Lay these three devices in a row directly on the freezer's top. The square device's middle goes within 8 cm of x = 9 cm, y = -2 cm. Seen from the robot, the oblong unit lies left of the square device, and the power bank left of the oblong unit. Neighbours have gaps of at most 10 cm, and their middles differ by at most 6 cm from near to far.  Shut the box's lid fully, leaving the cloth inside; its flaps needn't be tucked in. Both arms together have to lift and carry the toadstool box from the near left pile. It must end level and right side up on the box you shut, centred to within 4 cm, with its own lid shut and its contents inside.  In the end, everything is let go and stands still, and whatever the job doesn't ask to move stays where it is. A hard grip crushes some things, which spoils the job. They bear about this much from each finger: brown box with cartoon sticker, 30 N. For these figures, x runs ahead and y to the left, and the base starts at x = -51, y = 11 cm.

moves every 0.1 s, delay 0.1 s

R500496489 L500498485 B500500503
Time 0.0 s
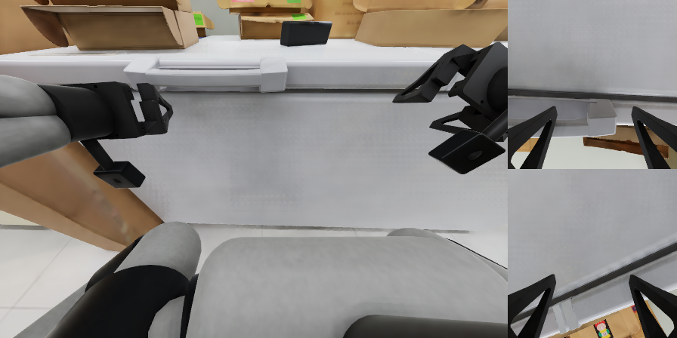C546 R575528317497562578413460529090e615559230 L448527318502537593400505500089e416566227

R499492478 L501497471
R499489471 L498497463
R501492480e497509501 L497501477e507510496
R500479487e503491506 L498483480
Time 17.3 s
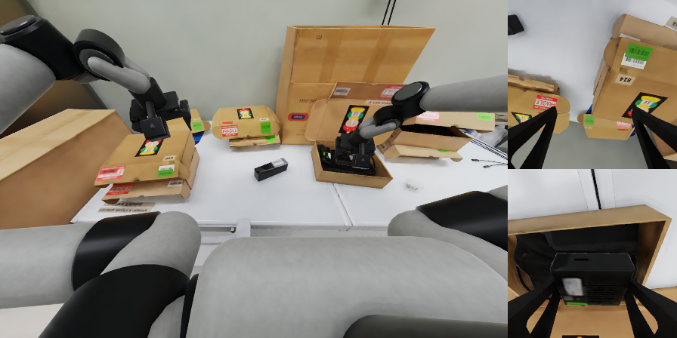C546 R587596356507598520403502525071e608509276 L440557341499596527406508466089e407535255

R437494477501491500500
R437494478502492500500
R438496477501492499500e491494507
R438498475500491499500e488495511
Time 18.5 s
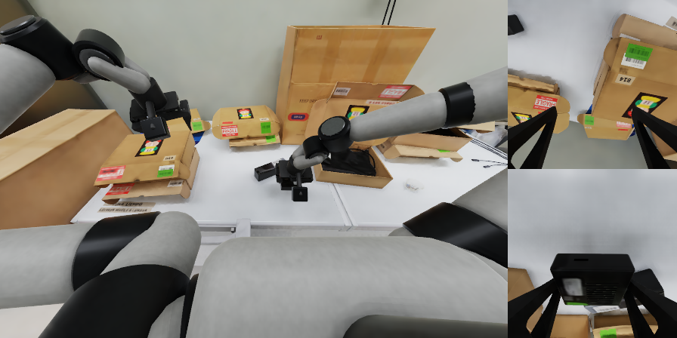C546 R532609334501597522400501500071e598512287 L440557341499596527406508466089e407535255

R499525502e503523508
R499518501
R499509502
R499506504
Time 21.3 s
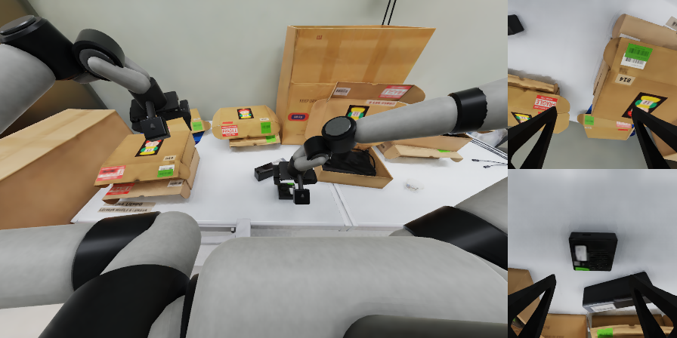C546 R532603331500597522400501499089e602514284 L440557341499596527406508466089e407535255

R531481523501505505500
R543493537502507506500
R548500542502507507500e518530487
R551505544501507508500e512527493
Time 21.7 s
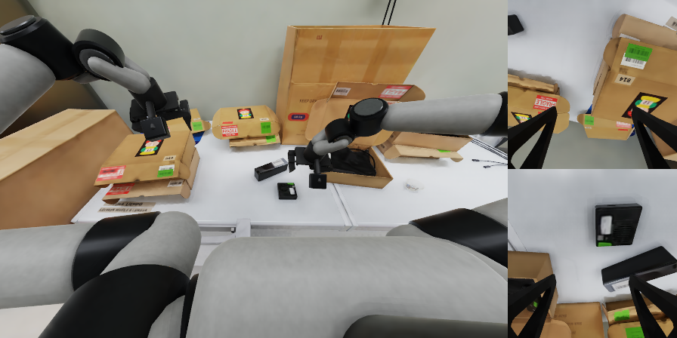C546 R545596341496597524400494504089e610520276 L440557341499596527406508466089e407535255

R551508542500507509500
R551507542500507508500
R551506542501507507500
R547508538501506506500
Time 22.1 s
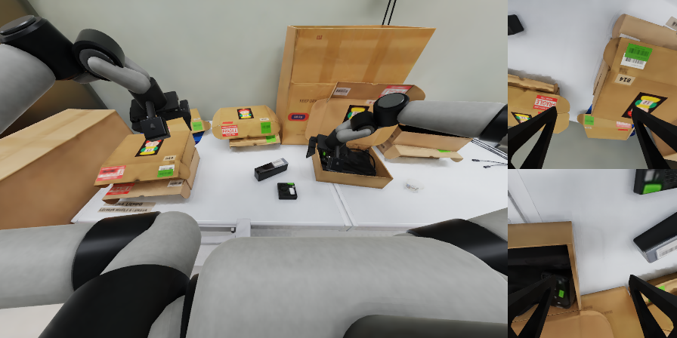C546 R565597360485595526403481514089e613527276 L440557341499596527406508466089e407535255

R544509534500505506500e486496522
R534507527499503504500e483493524
R528504523500503502500
R514500516
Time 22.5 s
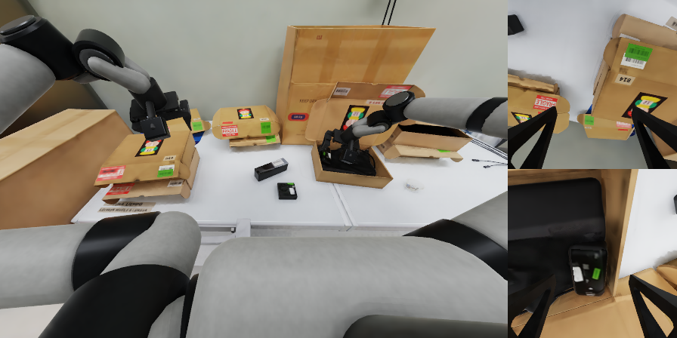C546 R582600373480594528406473522089e608527283 L440557341499596527406508466089e407535255

R512503510500501501500
R507506502e493494508
R504505499e495492505
hold
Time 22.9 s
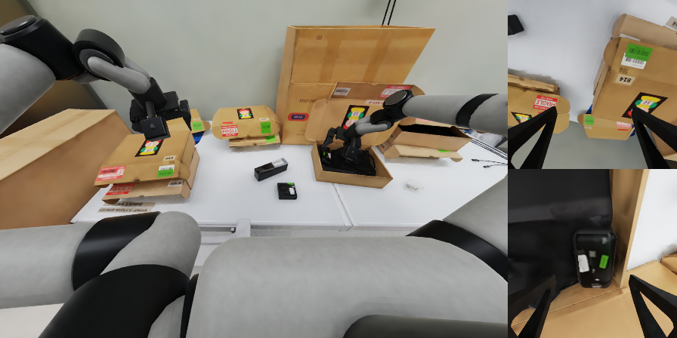C546 R586601376478593528407471523089e605527287 L440557341499596527406508466089e407535255

R498495503
R500498502
hold
hold
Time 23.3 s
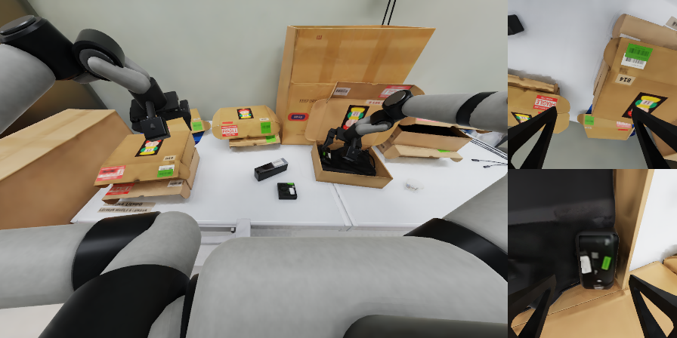C546 R586601376478594528407471523089e605526288 L440557341499596527406508466089e407535255

hold
hold
R499501501500500500494
R498504502500500500494
R497506503500500500488
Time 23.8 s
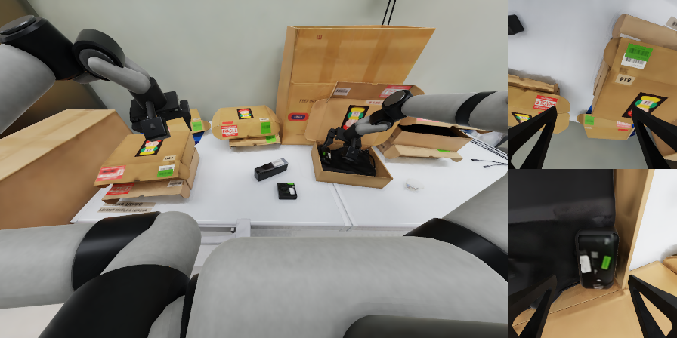C546 R586601376478594528407472523085e604525288 L440557341499596527406508466089e407535255

R497507502500500500488e492494507
R497506502500500500490e492493508
R498505502
R497505503
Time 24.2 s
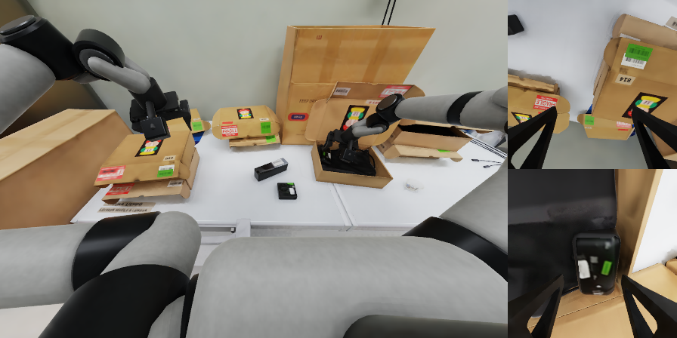C546 R584604377479594528407472522070e602525290 L440557341499596527406508466089e407535255

R498506503
R498507502
R498504501e494497505
R499504501e494496505
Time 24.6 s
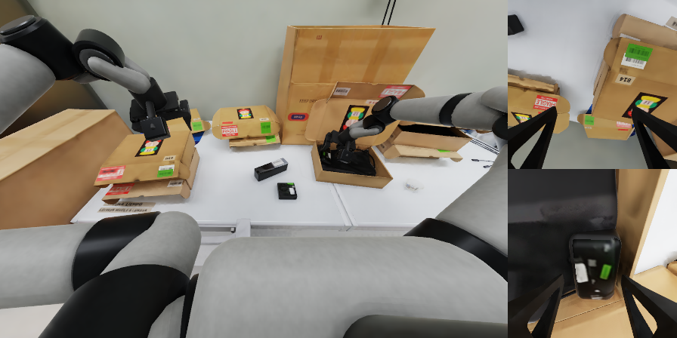C546 R584606378479594528406472522070e601525292 L440557341499596527406508466089e407535255

R500505501
R497506502
R498507501
R498508501
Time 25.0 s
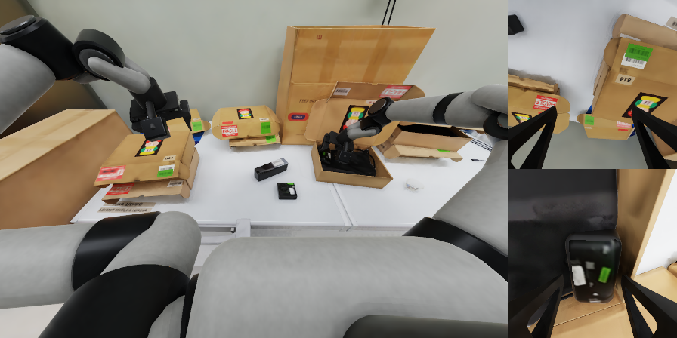C546 R583608379479594528406473521070e599525293 L440557341499596527406508466089e407535255

R498507502
R498506502
R497506502
R497507502
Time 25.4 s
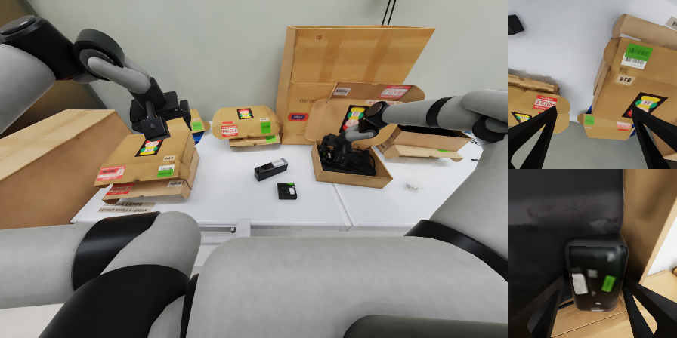C546 R583611380480594528406473522070e598527294 L440557341499596527406508466089e407535255

R498505501
R498501500
R499498501
R499498501
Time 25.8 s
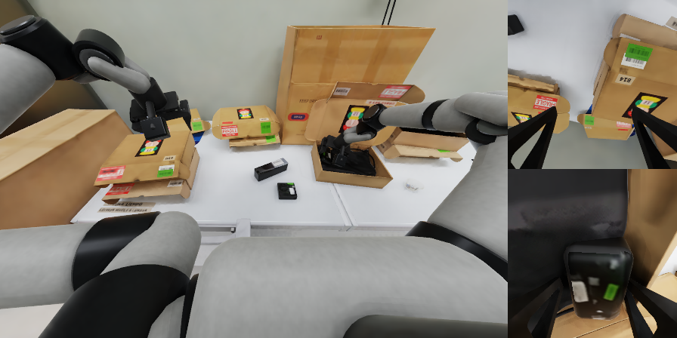C546 R583613380480594528406473522070e597528295 L440557341499596527406508466089e407535255

R499498501
R498498500
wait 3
R500499500500500500494
R500499500500499500494
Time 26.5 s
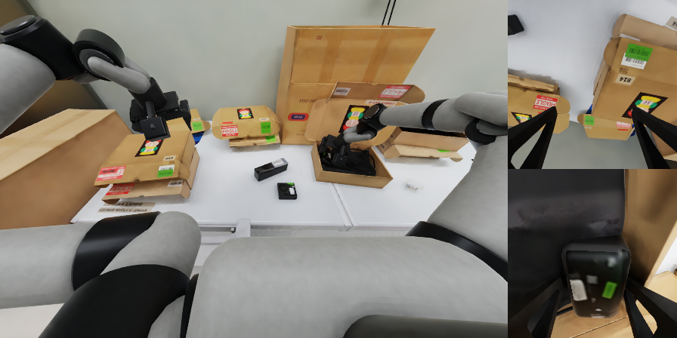C546 R582613380479594528407472522069e597528295 L440557341499596527406508466089e407535255

R500499500500499500488
R500499501500500500488
R500500500500500500488
R501500500500500499488
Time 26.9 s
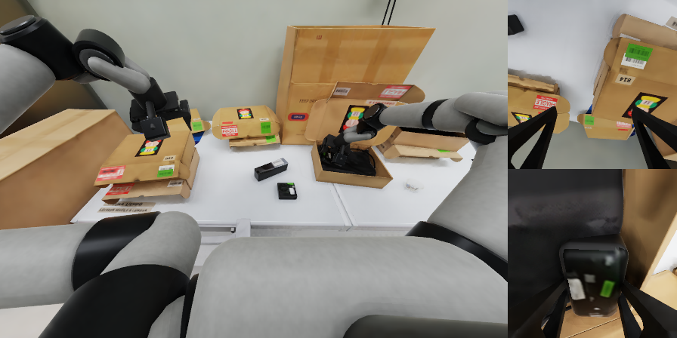C546 R582612380479593529407472522054e597528295 L440557341499596527406508466089e407535255

R501500499500500500494
R500500499500500500494
R501493499500500500494
R501485498500500500504
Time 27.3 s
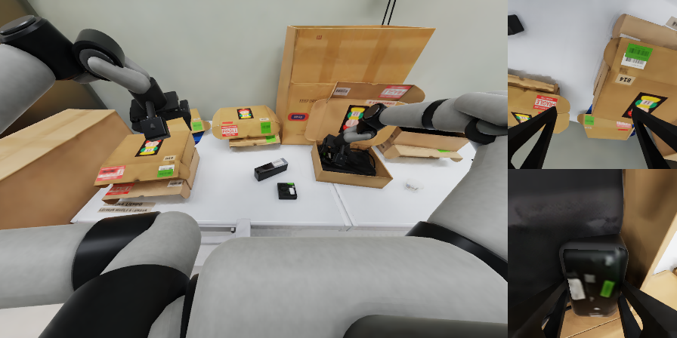C546 R582612380479593528407472522054e598527295 L440557341499596527406508466089e407535255

R502469495
R506453495
R497452492501500500500
R489461487
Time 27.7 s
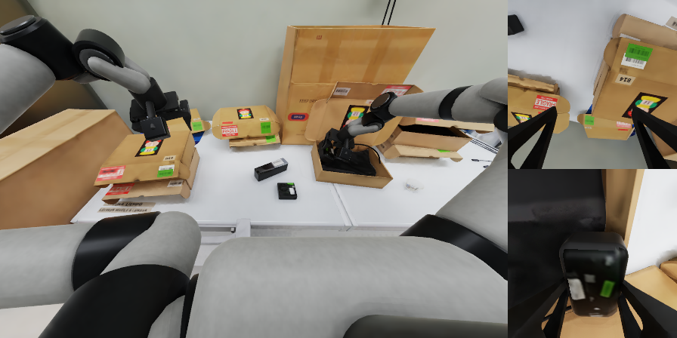C546 R581601378478594528406472521054e600521291 L440557341499596527406508466089e407535255

R471479478500498501500
R462490474
R452495471500498500500
R447494470501497500500
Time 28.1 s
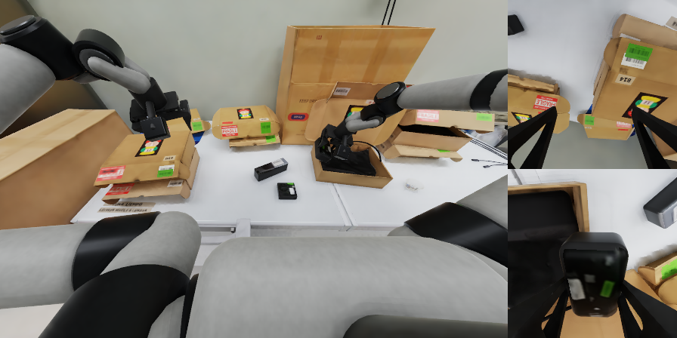C546 R569595368478594526406472519054e603513285 L440557341499596527406508466089e407535255

R444492471502496500500e508497487
R444493470501497501500e506500491
R445497469500498501500
R446500468500497500500
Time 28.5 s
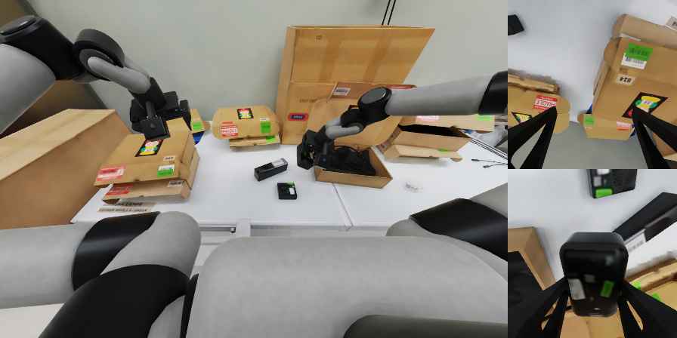C546 R547594356476593526405472514054e605511281 L440557341499596527406508466089e407535255

R445496469501496500500
R445497469500497499500e488495509
R446500468499497499500e486498512
R447503467499497500500
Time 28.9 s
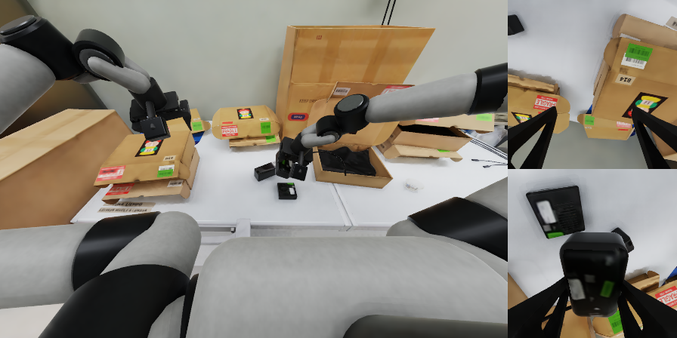C546 R524592344474593526405471508054e600508283 L440557341499596527406508466089e407535255

R455508469498498499500
R459508473499497499500
R471516481e489517517
R478522485e494525517
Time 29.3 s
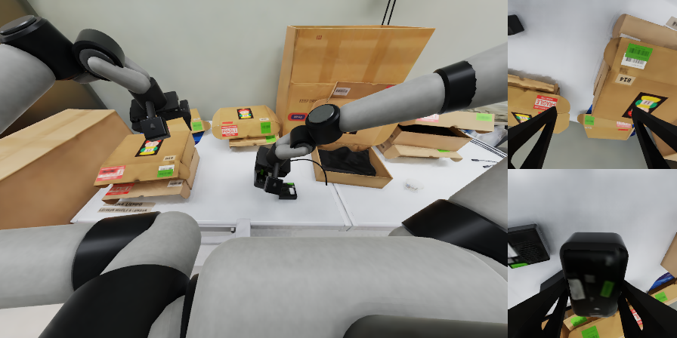C546 R505594333473593525404471504054e592507289 L440557341499596527406508466089e407535255

R489537491498500499500
R494544497
R498541499
R501537499e496524512
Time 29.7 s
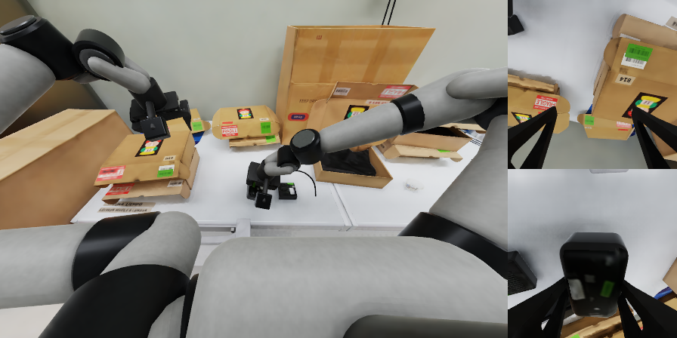C546 R500608329474594524404472504054e588516296 L440557341499596527406508466089e407535255

R500523501e499518507
R501515503
R502510503
R501508503
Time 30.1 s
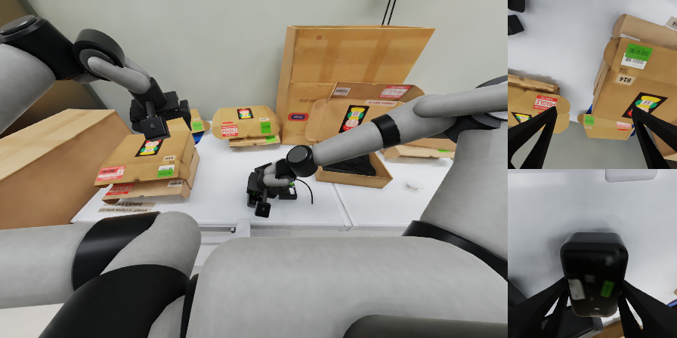C546 R500617329474594523404472504054e587523299 L440557341499596527406508466089e407535255

R501505502
R502502502
R502501503
R502501502
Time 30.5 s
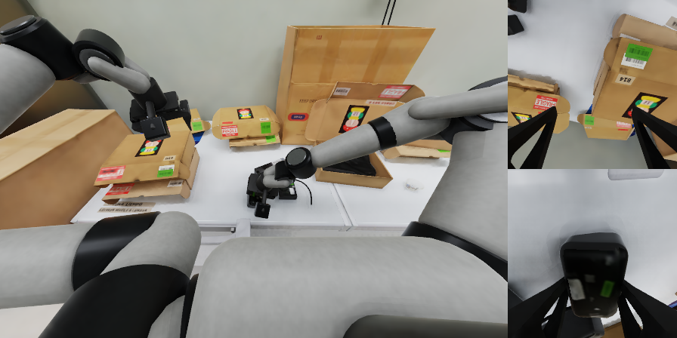C546 R500618329474594523404472504054e586523300 L440557341499596527406508466089e407535255

R502501502
R502501502
R502500501
R502500501
R502500501
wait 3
R501500500500500500521
R501500500500500500521
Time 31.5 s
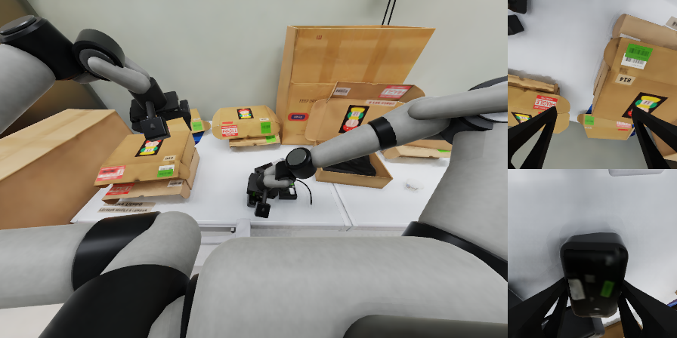C546 R500618329473593524404472504056e587523300 L440557341499596527406508466089e407535255

R499499500500500500515
hold
hold
hold
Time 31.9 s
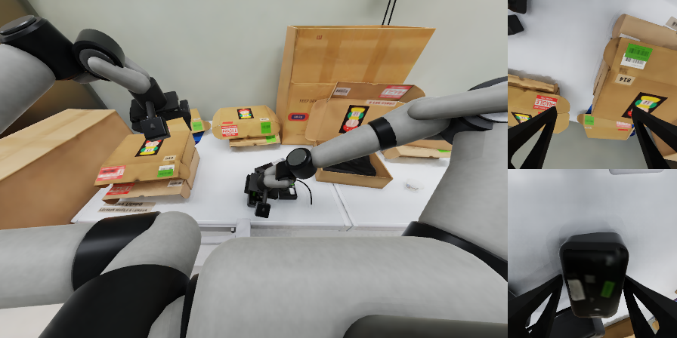C546 R500618329473593524404471504072e587523299 L440557341499596527406508466089e407535255

hold
R502492498
R504485496
R509466490
R511449487
R515436490502501501500
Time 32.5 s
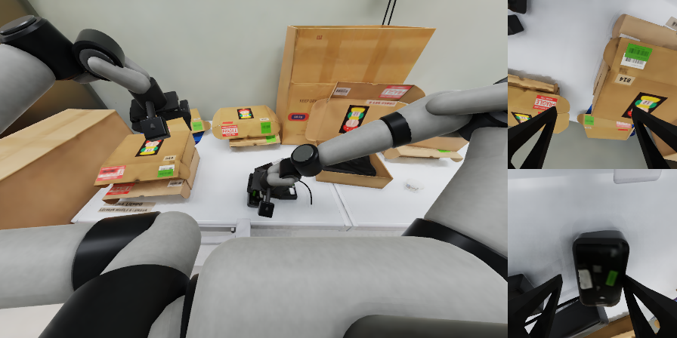C546 R504612327474594523404473505073e591520295 L440557341499596527406508466089e407535255

R521434493502503502500
R531439503501509503500e545505452
R539444515501516504500e545523452
R546454524500522506500
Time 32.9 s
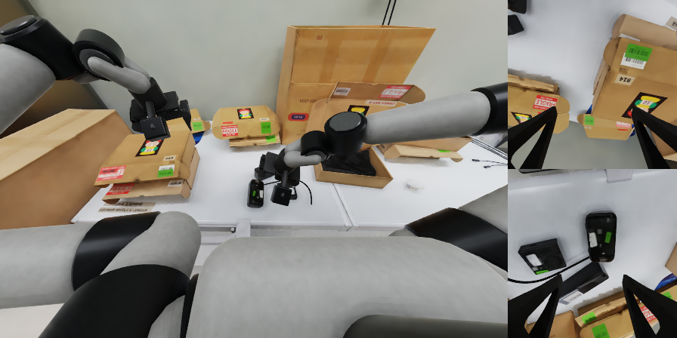C546 R514589326476593526405472513073e605515280 L440557341499596527406508466089e407535255

R547460527501523506500
R549462529501523506500
R549462529500524506500e515531474
R550461530500524506500e510527480
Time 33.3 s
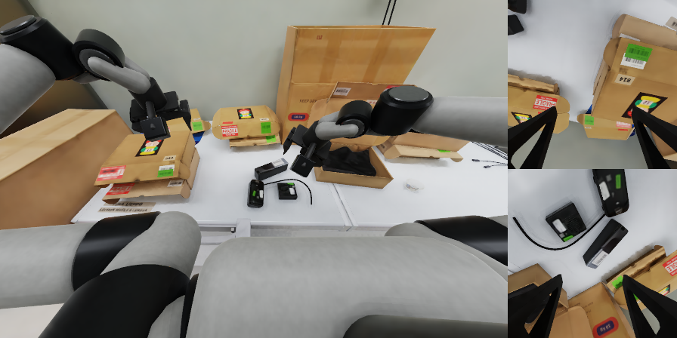C546 R534575337479592534416466541073e616526266 L440557341499596527406508466089e407535255

R549465528500524506500
R549468527499523505500
R549466527499523505500
R549463528500523505500
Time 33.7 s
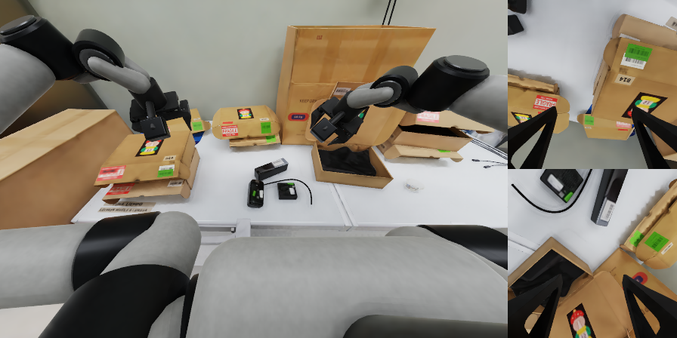C546 R554562350486591539437461567073e619532261 L440557341499596527406508466089e407535255

R549463528501523505500
R549463528501523504500
R549463528501523504500
R547463529500523503500
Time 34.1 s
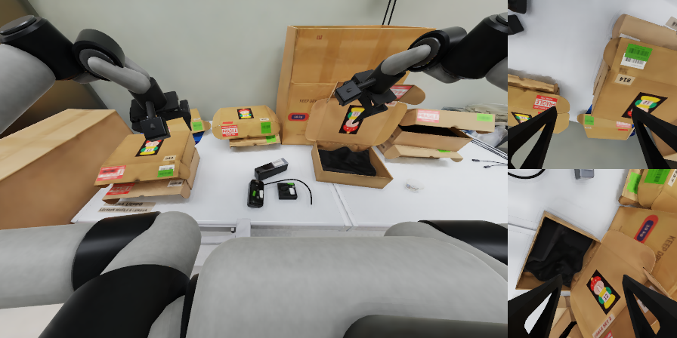C546 R575548361493590543467457584073e618529262 L440557341499596527406508466089e407535255

R547463529500523503500
R543465527500521503500
R539467524501518503500
R529474518500514502500
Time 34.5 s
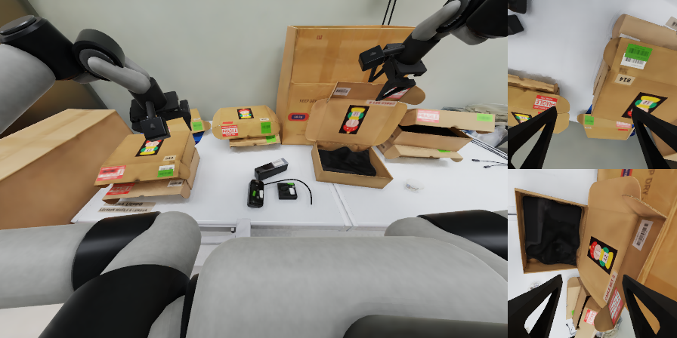C546 R595536373502590543497457590073e615521267 L440557341499596527406508466089e407535255

R520479514500511502500
R511484510500507501500
R506488507500505501500
R502492503
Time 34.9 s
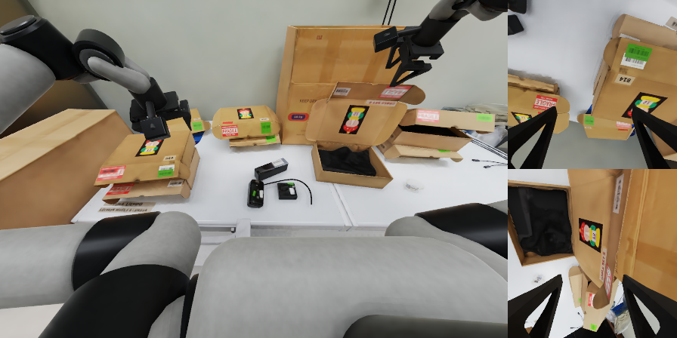C546 R605529379508590543512456589073e611515272 L440557341499596527406508466089e407535255

R498496501e498491499
R495497500e499493498
R494495500
R493494500
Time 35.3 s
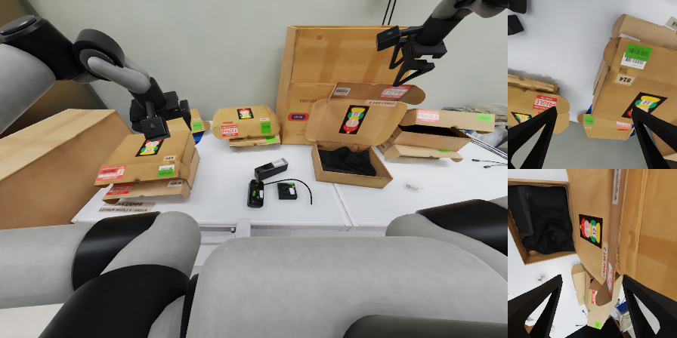C546 R607530379509591541516458590073e610513272 L440557341499596527406508466089e407535255

R493494500
R496497500
R498498500
R498498500
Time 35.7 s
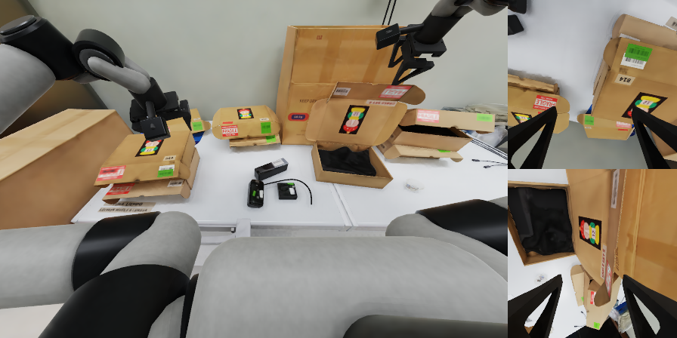C546 R606529379508591542515458589073e610513272 L440557341499596527406508466089e407535255

R499497500
R499498500
hold
hold
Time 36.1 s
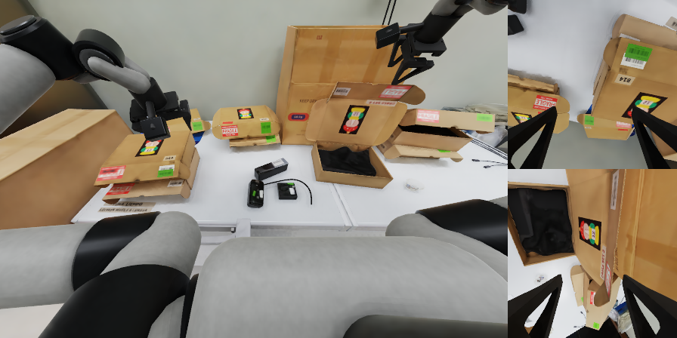C546 R605529379508590542515457589073e610513273 L440557341499596527406508466089e407535255

hold
R502500515500500500494
R505501530500500500494
R506503528499500499488
R505512527497500499488
R505511532498500499488
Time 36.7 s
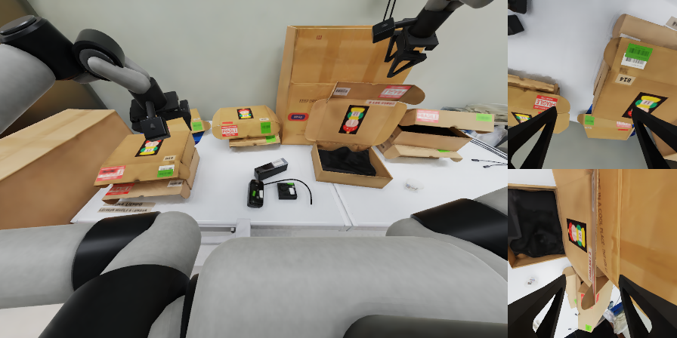C546 R606527388507590543514456589061e604510280 L440557341499596527406508466089e407535255

R507509528499501499488
R503515527499500499488
R505518530499500499488
R507518522498501499488
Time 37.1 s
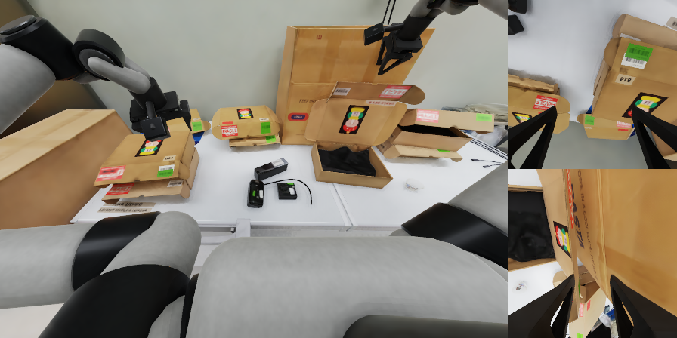C546 R607529400506590544514455588041e596512290 L440557341499596527406508466089e407535255

R502527515497500499488
R501534513498500499488
R504525508499501499488e496506506
R503529496498501499488e514496489
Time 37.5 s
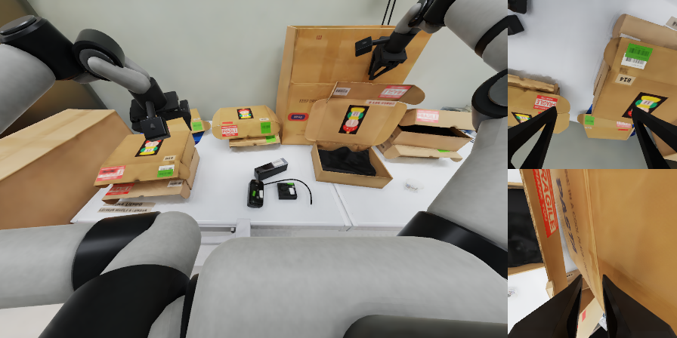C546 R608538406507590543514456589022e590517297 L440557341499596527406508466089e407535255

R500529488499500499489
R503515490501500500492
R509509483501502500494
R504507475
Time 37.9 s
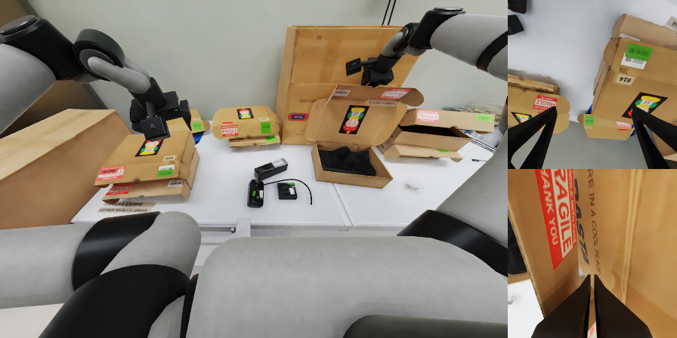C546 R606549403507591541513458590002e596517292 L440557341499596527406508466089e407535255

R498507473
R503502478
R508498501
R509494523
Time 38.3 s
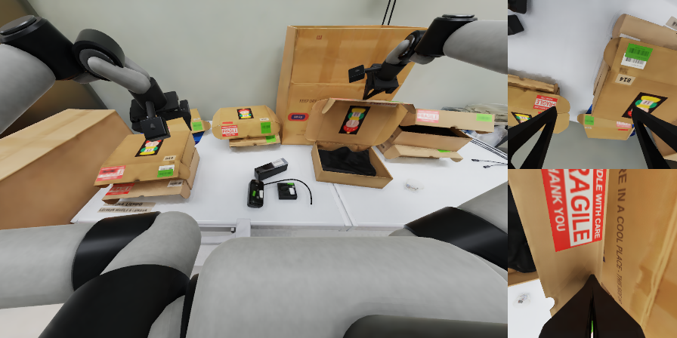C546 R606552395507591542514458590000e603516285 L440557341499596527406508466089e407535255

R506500534
R503513533
R503530519497500499500
R502537507497500499500
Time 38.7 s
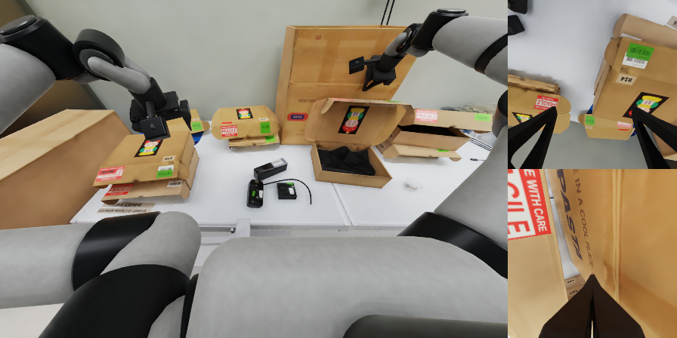C546 R609550407507589545514454588000e595519294 L440557341499596527406508466089e407535255

R499531493
R501522485
R500506473e525482471
R501495466e528479465
